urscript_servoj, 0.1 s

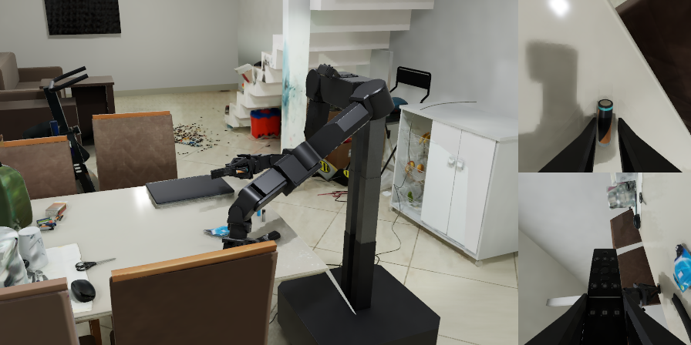R joints -8 2 19 -97 -108 -11 10, 481 -19 174, 84 53 8, -4 22 -98, 35. L joints 62 -11 56 19 76 49 34, 610 422 19, 21 29 -93, 63 69 36, 21. Camera 994 1682 813, -33 -88 -34, -94 35 0
servoj([-0.1316, 0.0395, 0.3303, -1.6950, -1.8779, -0.1935, 0.1800]) # right
rq_move(166) # right
servoj([1.0831, -0.1936, 0.9694, 0.3241, 1.3262, 0.8574, 0.5870]) # left
rq_move(201) # left

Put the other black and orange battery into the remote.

rq_move(255) # right
servoj([1.0811, -0.1959, 0.9632, 0.3067, 1.3239, 0.8444, 0.5811]) # left
rq_move(198) # left
